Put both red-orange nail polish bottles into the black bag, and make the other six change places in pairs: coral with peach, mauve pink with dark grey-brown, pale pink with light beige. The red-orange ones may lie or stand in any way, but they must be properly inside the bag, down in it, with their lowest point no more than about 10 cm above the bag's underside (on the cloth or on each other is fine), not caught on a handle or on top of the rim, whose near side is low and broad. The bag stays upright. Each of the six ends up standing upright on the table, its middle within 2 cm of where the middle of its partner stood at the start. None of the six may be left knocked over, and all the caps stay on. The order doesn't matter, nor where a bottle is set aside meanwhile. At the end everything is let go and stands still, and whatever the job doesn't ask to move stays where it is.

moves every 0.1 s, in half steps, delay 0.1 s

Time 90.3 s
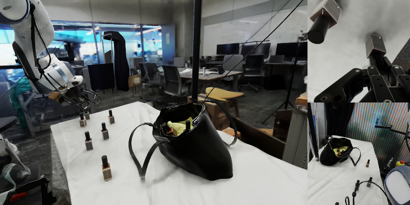C518 R391581471525591532422500562017e399460354

R500500497500498500528
R500500497500498500518
R497484495500498500509
R496470492
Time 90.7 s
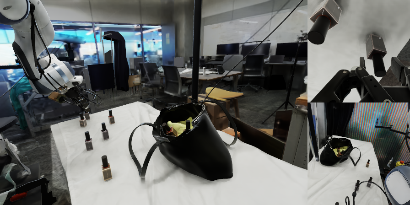C518 R391581471525591532422500562046e398460354

R493450486499500502500
R493432481495500503500
R496422455487504510500
R498422431479508516500
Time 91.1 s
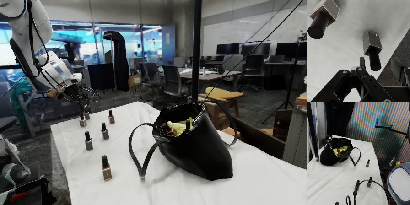C518 R390576471524592531422499563046e398458352

R506430409471512523500
R515438398468512526500
R514458421476508519500
R517468426479506519500
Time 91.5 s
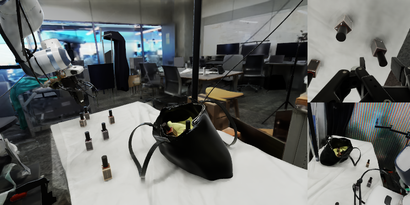C518 R391567461515597517426500568046e397453345

R515476432480506517500
R513478435482506519500e488478464
R511478452487504513500
R509490464491504508500
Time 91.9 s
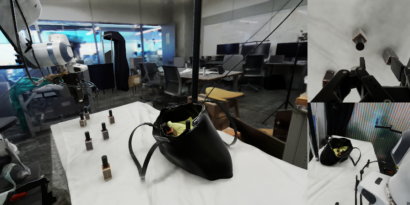C518 R393565452506600507429500571046e398451340

R506502471492502506500
R503508474495502506500
R505510478495502506500
R508510481495502506500
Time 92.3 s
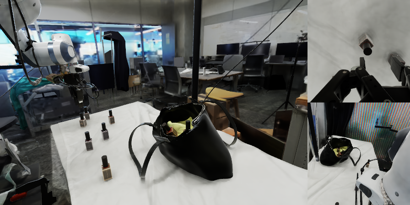C518 R394566449504600503430501572046e398450339

R507510485496500507500
R507512488496500507500
R506512490498500509500
R504508493499500507500
